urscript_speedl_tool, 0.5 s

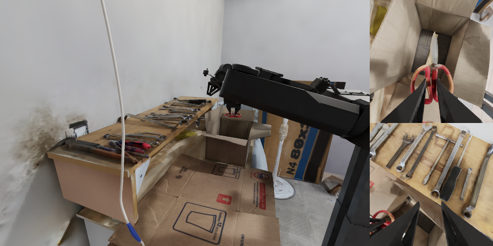R 149 174 1085, -53 84 -12, -18 2 98, 44. L 257 256 931, 10 92 39, 98 -3 -17, 21. Camera 529, 0 32 95, 100 0 0

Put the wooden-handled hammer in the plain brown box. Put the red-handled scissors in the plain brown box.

speedl(in_tool([0.123, 0.114, 0.070, -0.47, -0.06, 0.72]), a=5) # right
rq_move(133) # right
speedl(in_tool([-0.049, 0.006, 0.217, -0.02, 0.00, 0.08]), a=5) # left
rq_move(255) # left
